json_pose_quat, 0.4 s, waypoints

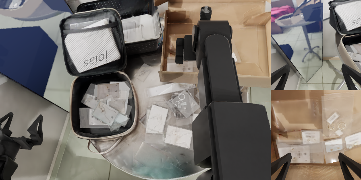R 667 -276 157, 15 1 -99, 5 -100 0, 93. L 443 239 117, 93 3 -38, 3 -100 -1, 99. Camera 378 -206 750, 28 16 -95, 14 -98 -13
{"right": {"position": [0.667, -0.276, 0.157], "rotation": [0.002, -0.997, -0.025, -0.075], "gripper": 0.093}, "left": {"position": [0.443, 0.239, 0.117], "rotation": [0.011, -0.830, -0.009, -0.558], "gripper": 0.099}}

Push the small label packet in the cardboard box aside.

{"right": {"position": [0.665, -0.275, 0.143], "rotation": [-0.002, -0.997, -0.025, -0.079]}}
